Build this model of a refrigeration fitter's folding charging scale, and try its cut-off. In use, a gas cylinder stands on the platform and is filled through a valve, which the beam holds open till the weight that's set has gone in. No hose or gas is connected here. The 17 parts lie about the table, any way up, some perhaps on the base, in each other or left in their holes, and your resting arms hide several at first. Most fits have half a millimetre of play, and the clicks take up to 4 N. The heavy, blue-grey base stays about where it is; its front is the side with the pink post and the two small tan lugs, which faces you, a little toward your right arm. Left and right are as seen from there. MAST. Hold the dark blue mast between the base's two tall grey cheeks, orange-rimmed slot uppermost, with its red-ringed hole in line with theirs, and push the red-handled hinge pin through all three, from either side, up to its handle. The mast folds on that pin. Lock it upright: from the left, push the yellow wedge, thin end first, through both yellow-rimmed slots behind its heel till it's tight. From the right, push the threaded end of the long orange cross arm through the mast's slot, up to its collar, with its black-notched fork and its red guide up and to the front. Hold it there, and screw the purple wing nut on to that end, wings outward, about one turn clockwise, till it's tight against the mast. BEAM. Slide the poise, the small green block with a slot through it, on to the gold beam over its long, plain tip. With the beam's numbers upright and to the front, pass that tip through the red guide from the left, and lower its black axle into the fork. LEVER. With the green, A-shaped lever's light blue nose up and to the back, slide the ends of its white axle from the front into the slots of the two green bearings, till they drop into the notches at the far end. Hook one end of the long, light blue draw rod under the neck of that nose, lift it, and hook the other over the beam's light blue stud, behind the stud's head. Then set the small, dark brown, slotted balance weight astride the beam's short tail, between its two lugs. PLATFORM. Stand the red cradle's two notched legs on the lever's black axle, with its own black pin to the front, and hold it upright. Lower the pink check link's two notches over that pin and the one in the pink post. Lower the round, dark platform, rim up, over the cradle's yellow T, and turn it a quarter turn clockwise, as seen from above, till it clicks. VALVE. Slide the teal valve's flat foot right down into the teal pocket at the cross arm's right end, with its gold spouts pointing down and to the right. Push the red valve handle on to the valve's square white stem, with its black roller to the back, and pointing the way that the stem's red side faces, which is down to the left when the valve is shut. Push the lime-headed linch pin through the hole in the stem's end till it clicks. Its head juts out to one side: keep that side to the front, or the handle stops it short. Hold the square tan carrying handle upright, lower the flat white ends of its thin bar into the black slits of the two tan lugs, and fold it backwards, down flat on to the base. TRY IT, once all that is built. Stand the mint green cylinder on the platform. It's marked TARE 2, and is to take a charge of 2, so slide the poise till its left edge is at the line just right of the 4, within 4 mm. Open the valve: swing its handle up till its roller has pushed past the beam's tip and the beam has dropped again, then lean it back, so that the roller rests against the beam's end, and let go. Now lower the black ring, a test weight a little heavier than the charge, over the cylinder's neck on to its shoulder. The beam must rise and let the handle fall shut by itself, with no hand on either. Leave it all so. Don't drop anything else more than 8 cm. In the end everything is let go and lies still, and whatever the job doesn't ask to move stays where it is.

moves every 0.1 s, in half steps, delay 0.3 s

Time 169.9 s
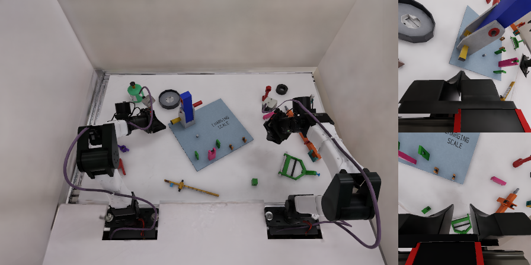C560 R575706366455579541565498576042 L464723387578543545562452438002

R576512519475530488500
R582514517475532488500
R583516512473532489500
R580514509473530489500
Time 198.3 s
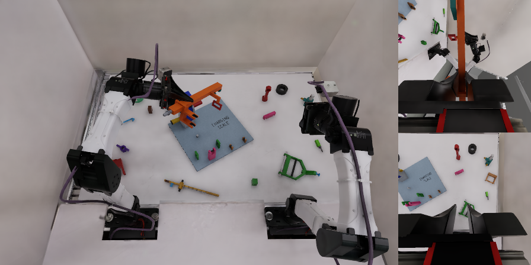C560 R595672358497564577600501503027 L497649364596527505524408531016

hold
L504506502516504502490
L511510503532508502490
L518516502547514503490
L521520502558516503490
L523524503562516505490
L522526506565516505490
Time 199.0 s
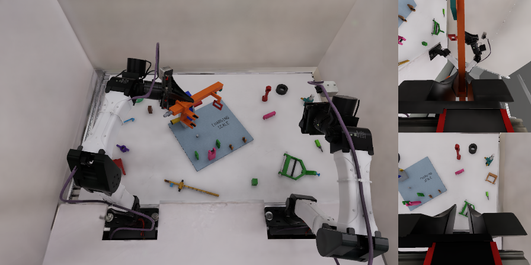C560 R594672358497564576600501503027 L498649364596526504524406525016

L524526508566514506490
L524526511568514508490
L524528513568512508490
L524528513569512506490
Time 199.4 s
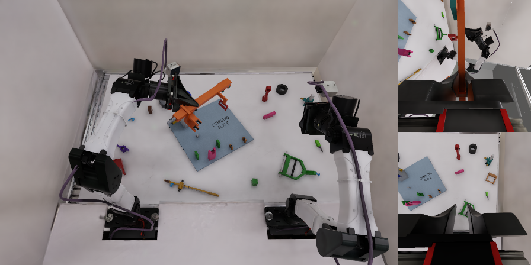C560 R595672358497564576600501503027 L502651362597525501525403499016

L524528516569512506490
L524530516569512506490
L524528516572510506490
L522530518572510506490
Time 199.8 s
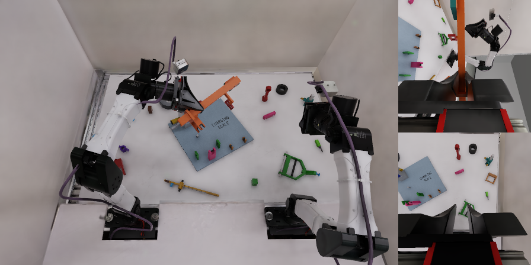C560 R595672358497564576600501503027 L506653360597525498524407471016

L522530518572510506490
L521522516573510505490
L521518516573510505490
L521518516573510505490
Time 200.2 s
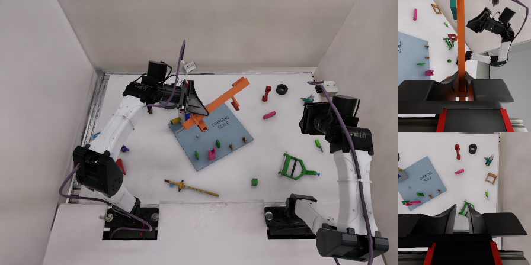C560 R595672358497564576600501503027 L511658360596527497521419445016

L519516515574510502490
L519514515574510502490
L518512516574510502490
L521508519575510501490
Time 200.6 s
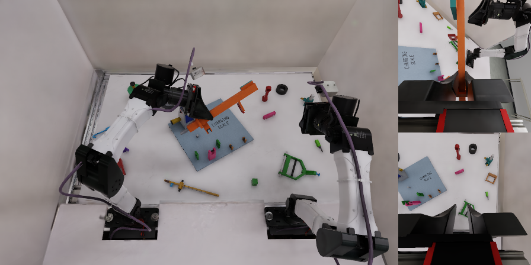C560 R595672358497564576600501503027 L515662359596529495515437424016

L521508519575510501490
L521510519575510501490
L521508519575510501490
L519508520575510501490
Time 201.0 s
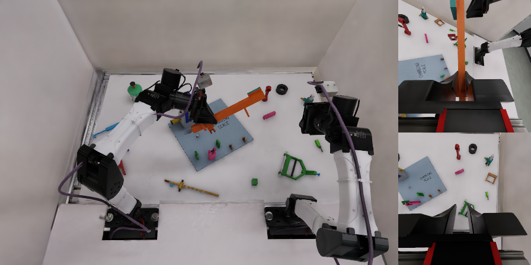C560 R595672358497564576600501503027 L519667358595531494507462408016

L521506522574508499490
L521506522574508499490
L521506522574508499490
L522504523575508498490
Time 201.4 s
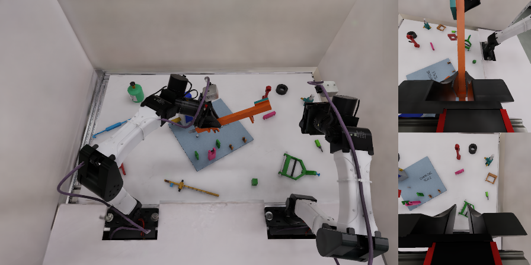C560 R595672358497564576600501503027 L523671357594532493499484401016

L522504526575508498490
L522504526575510498490
L522504526575510498490
L522504526575508498490
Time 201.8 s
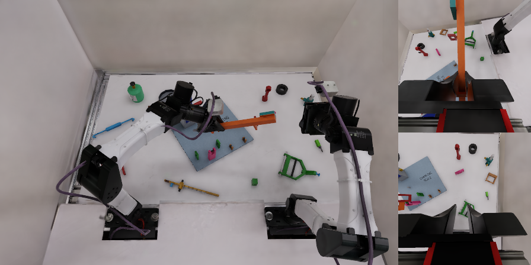C560 R595672358497564576600501503027 L527677356594534494489512401016

L523508525575508498490
L525508526574508497490
R478500494494486505523 L526506528574508497490
R455498487488472511523 L526506528575508495490
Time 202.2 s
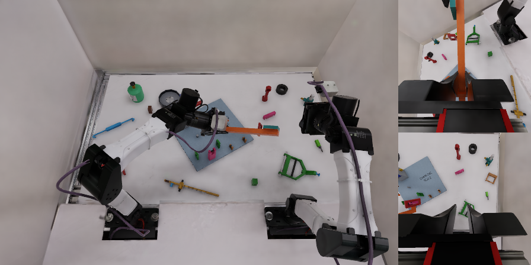C560 R595672358497564576600501503027 L530682355593536494481534408016

R431492482484458518516 L526506528574510497490
R420490479480450522500 L525508526574508497490
R433496478482460519500 L520498530560504496490
R433496478485460519500 L518500530554502496490
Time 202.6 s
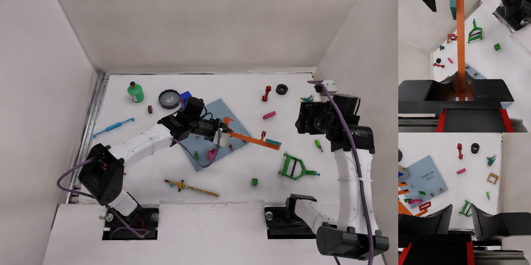C560 R592670357490566574599504510050 L534687353593537495472560425016

R434498477485462519500 L516500532547500497490
R434494480488462519500 L516504529545500499490
R443494483488468517500 L515506527538498500490
R447502484490470515500 L512508524533498500490
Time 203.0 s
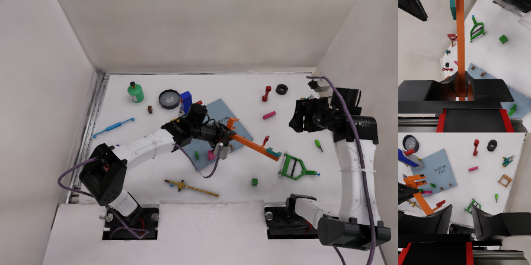C560 R586669356475569568597512523050 L536689353593536496469573440016

R454504486491474514500 L509506524527496499490
R458506490491476514500 L506508521523496501490
R459506492490478512500 L508508520521496502490
R459504492491478511500 L508510517518496502490
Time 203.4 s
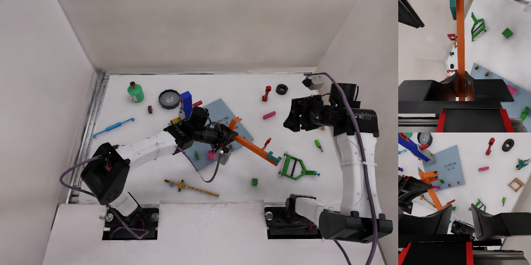C560 R579667356462570561592520534050 L538691353593536497467581451016

R459504492491478511500 L508512517518494502490
R466504491494482511500 L505510520516494502490
R473502489495486510500 L505504523516492502490
R478502488497488506500 L503498527514492500490
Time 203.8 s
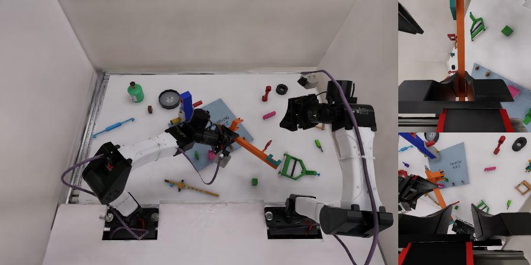C560 R576668356456570556589524539050 L539693352593537496465582455016

R481502488497490506500 L502496526513490499490
R482502490497490506500 L502494526513492499490
R482502490497490506500 L502496526511490500490
R483502491497492506500 L502496523508492500490
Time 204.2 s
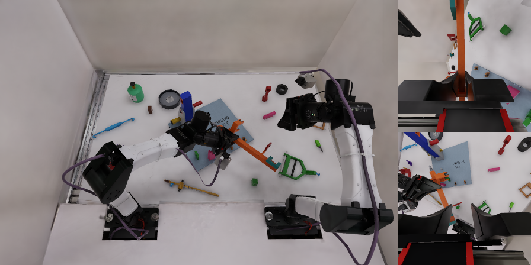C560 R575668356454570554588526541050 L539694352593538496464583456016

R487502493497494503500 L502498517507494499490
R494502497 L501494510
L503492506
L501494501
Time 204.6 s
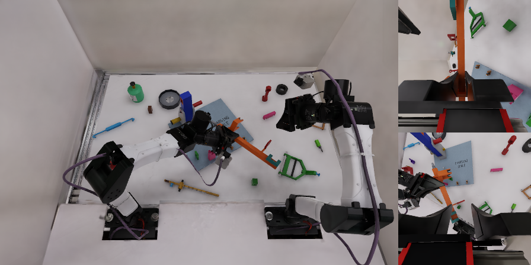C560 R573668355451570552586527544050 L539694354592538500465584458016

L500496500
hold
hold
hold
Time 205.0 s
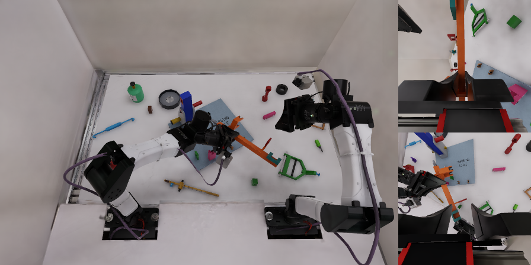C560 R573668355450570551585529545050 L539694355593537502466585460016

R479506495497488508500
R455514487494474517500 L500498497
R437526488491462522500
R427538489488456525500
R431550488488458525500
R438552487489462524500
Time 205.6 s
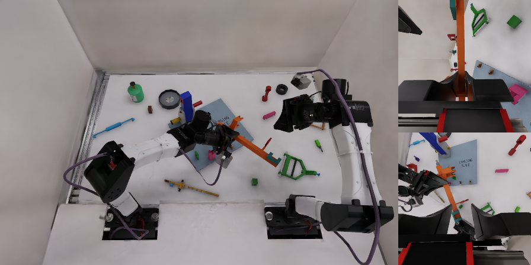C560 R569669354443568546580533551050 L539694355593537502467585460016

R445548488492468521500
R451540489495472518500
R463530493497480514500
R469526496497486511500
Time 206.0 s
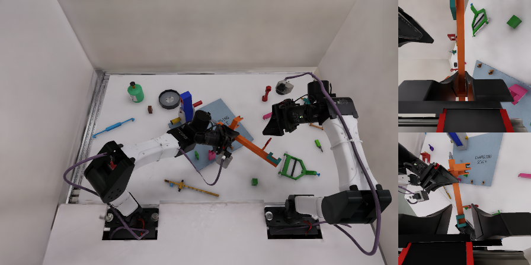C560 R561676352430565530567544560050 L539694355593537502467585460016

R473522501498490510500
R473524501497492508500
R480522499496496507500
R484520498496498504500
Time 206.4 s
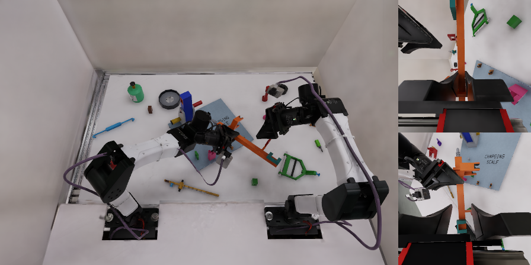C560 R556680352424561522558549565050 L539694355593537502467585460016

R486520494
R485522492494500500500
R485524490493500498500
R489516491493500501500
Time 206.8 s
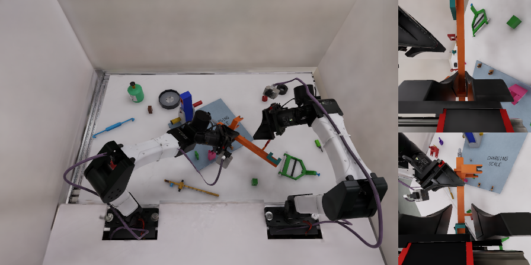C560 R554682352423560520555549567050 L540694355593537502466585460016

R492514494491502503500
R496512496491504503500
R497512494493504501500
R497514494493502501500
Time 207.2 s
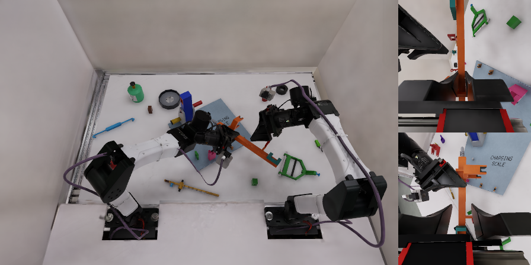C560 R551683351422560518554550568050 L540694355593537501466585460016

R497514494493502501500
R496514493493502501500
R496514493493502501500
R497510494494502503500
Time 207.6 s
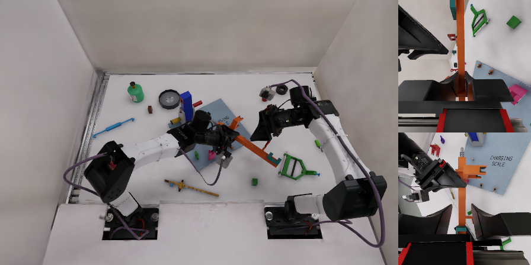C560 R551683351422560518554550568050 L540694355593537501466585460016

R497504497
hold
hold
R499496499
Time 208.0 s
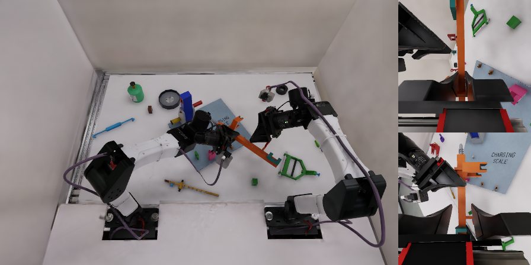C560 R551685351422560517554552566050 L540694355593537501466585460016

R500496497
R500496497
hold
hold
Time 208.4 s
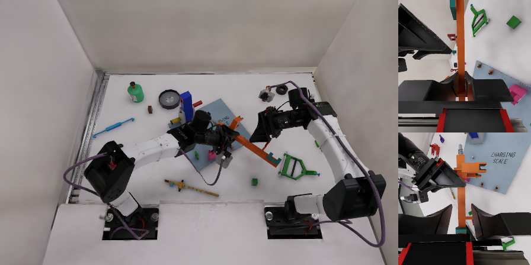C560 R551685351422560517554553565050 L540694355593537501466585460016

hold
R488508511504502499500
R477516522504506499500
R477518522504506499500
R478520521503506497500
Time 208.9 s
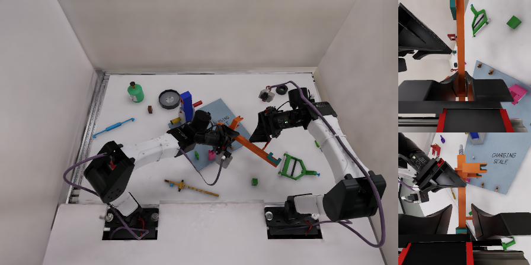C560 R551685351421559517554553566050 L540693355593537501467585460016

R481520521504506496500
R487518518503504494500
R485520517503504494500
R490518518503506494500
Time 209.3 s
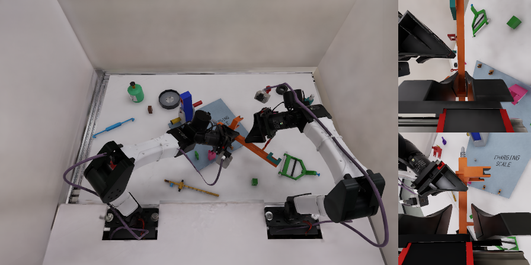C560 R546687351420558517553554566050 L540693355593537501467585460016

R491522517502506493500
R491520514502506493500
R491520517502504493500
R492520515502504493500
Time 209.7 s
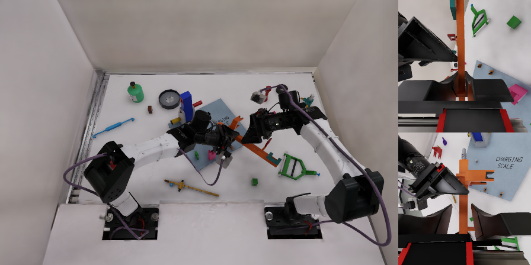C560 R543689351420557516552554566050 L540693355593537501467585460016

R493520513500504494500
R494524511499504493500
R497524511499504493500
R498520513499504493500
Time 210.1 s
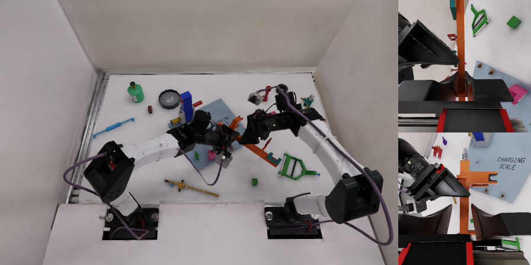C560 R542690351420557516552554567050 L540693355593537501467585460016

R501518516499504493500
R502516514500504492500
R502516514500504492500
R502516514500504492500
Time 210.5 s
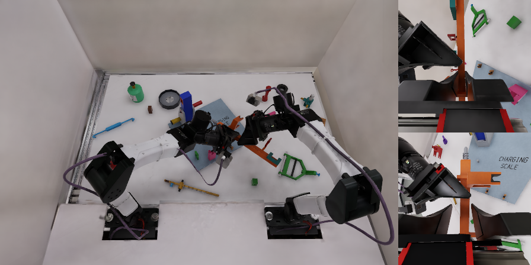C560 R541691351419557516551554567050 L540693355593537501467585460016

R502512514500504494500
R502508511
R501500507
R500498503
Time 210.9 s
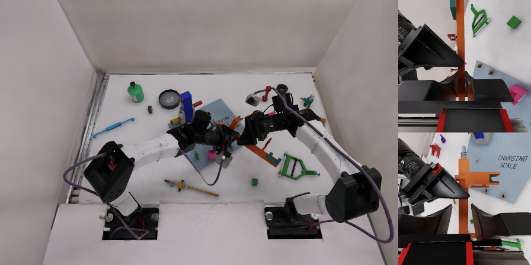C560 R541693352421560516553553566050 L540693355593537501467585460016

hold
hold
hold
hold
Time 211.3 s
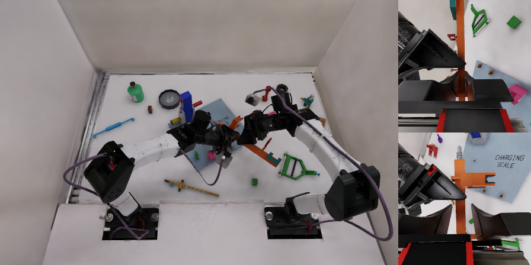C560 R541693353422560517555552565050 L540693355593537501467585460016

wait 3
R499498499500500500460
R499498499500500500460
R500498500501500501462
R503498500501500499477
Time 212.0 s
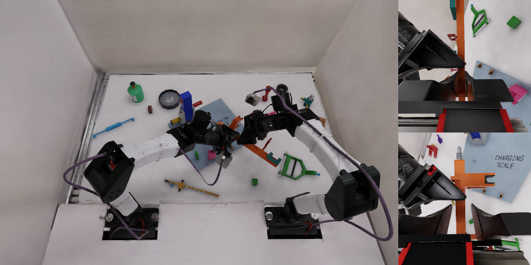C560 R541693353422560517555552565044 L540693355593537501467585460016

R503498500501500499477
R503498500501500499477
hold
hold
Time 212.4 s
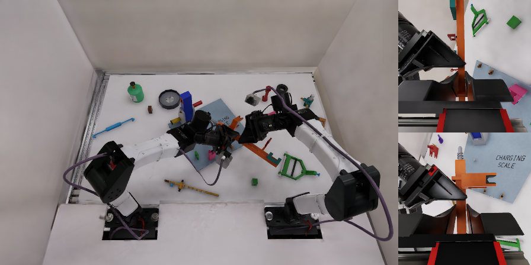C560 R541693353422560517554553565024 L539693355593537502467585460016

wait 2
L500500500499500501514
L500500500499500501512
L500500500499500501511
hold
R497494500
R497494500
R497494503 L493498496
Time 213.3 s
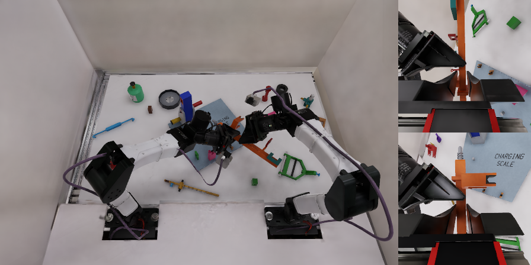C560 R541694353423561517556552564024 L539693355593537501467585460027

R497494503 L486494488
R496494501 L481488482
R496494501 L477490478497500503500
R499496501 L479500481
L475496477497500503500
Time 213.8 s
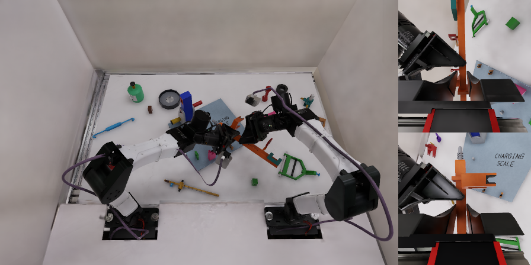C560 R541693353423561517555552565024 L539692354593537501467585460027

L471490472500500500500
L474494475
L484502483
L492520491497500506500
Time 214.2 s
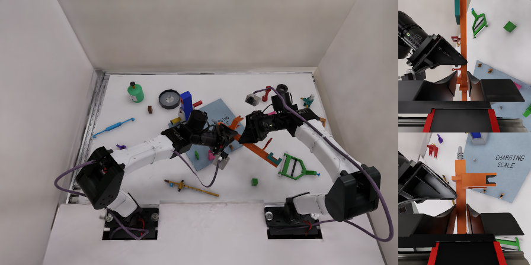C560 R541693352422560517555552565024 L536688352593537501467585460027

L496536496494500508500
L496538496494500508500
L497536497494500508500
L497532497496500507500
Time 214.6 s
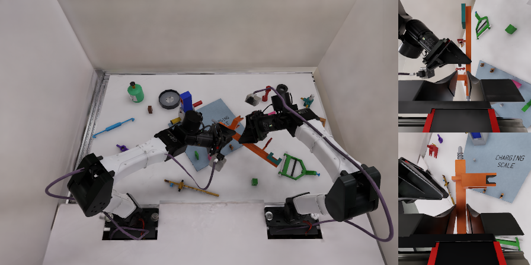C560 R541693352422560517555552566024 L534683349594534502469587462027

L499526499496500507500
L500518500
L500510503
hold
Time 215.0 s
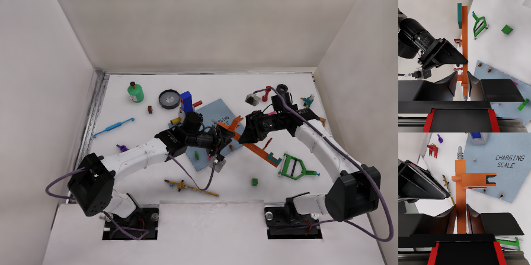C560 R541693352422560517555552566024 L533686349593536501468586461027

hold
L500496503
L500496503
L500496503
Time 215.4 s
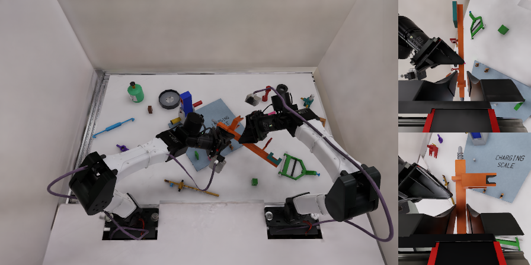C560 R541693353422560517554552566024 L533688349593538500466585459027

L500496503
L500496503
L500496503
L500496503
L500496503
L500496503
hold
L500496503
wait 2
L481484515501494501500
L462472527503488506500
L444454537501482504500
L431432543503476503500
L435430533503478500500
L434436529503478500500
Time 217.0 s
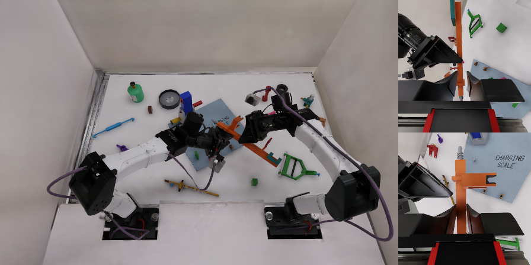C560 R541693353422560517554552566024 L531689350591540502464583458027

L430448528501478501500
L423452532501474501500
L443460521501480501500
L443456521504480499500
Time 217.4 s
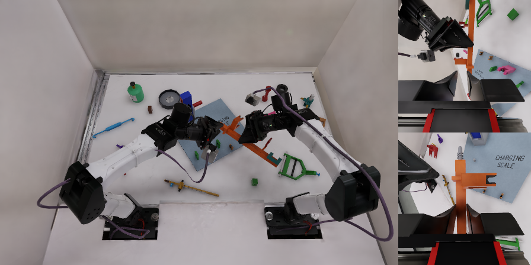C560 R541693353422560517554552566024 L521679357590540515470584455027

L438456525504478499500
L424452536504472499500
L440456529506478497500
R495492513510496502490 L447460537506478497500
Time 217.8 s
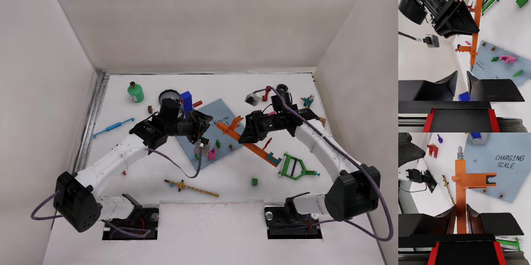C560 R541693353422560517554552566024 L512674361588541524474584453027

R494484525520490503490 L448468547504476499500
R490476537528486506490 L439468563504470499500
R492474532525488506490 L453470552504476499500
R489468535529486508490 L464476558504478499500
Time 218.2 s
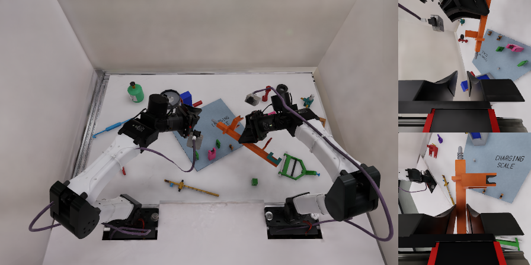C560 R541693353422560517554552566024 L503669366585540535479586453027

R489466538529486508490 L468478566504478499500
R487462545534484509490 L461474584507474496500
R489468538529486508490 L465474571507478496500
R489466541532486508490 L467478573509478495500
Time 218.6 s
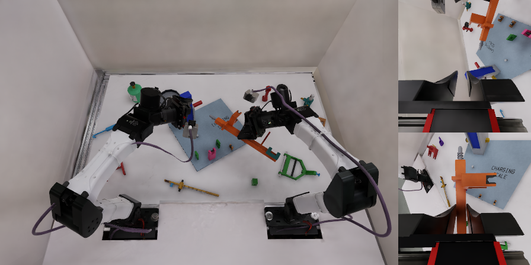C560 R540691358420557519550544575024 L497666374580539545484587453027

R487464545534484507490 L468480577509478495500
R486460552538484508490 L462484591510474493500
R485458560544482508490 L455494595509472495500
R485460563549480509490 L452502592509472495500
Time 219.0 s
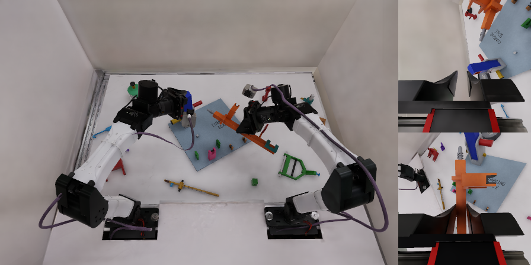C560 R538689363418553521544535583024 L491666384574540553487587452027

R487462553542482507490 L463494571509478495500
R485462560548482507490 L466492560509482495500
R484460565552480506490 L467488553507484493500
R485460575559480507490 L476480542507488493500
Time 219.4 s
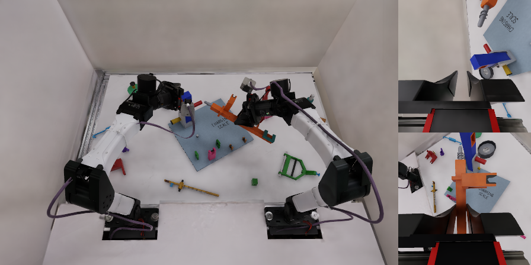C560 R537686372416548524537521590024 L485671396567542562492586450027

R485460580563480506490 L485478531507490493500
R486460579565480505490 L495474518507494493500
R485458575565480505490 L498472513507496493500
R488458558554484504490 L498472513507496493500
